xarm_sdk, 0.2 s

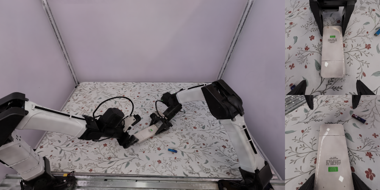R 285 -46 15, -44 70 -56, 85 53 -1, 55. L 217 66 63, 37 -59 -72, -85 -53 0, 79. Camera -175 -5 653, 76 3 -65, 3 -100 -2
right.set_servo_cartesian([284.9, -46.2, 14.9, -179.4, -55.6, 121.8])
right.set_gripper_position(507)
left.set_servo_cartesian([217.4, 66.3, 62.6, 179.7, -44.3, -57.8])
left.set_gripper_position(738)

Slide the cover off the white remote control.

right.set_gripper_position(282)
left.set_servo_cartesian([217.9, 66.4, 60.2, 179.9, -43.9, -57.7])
left.set_gripper_position(733)
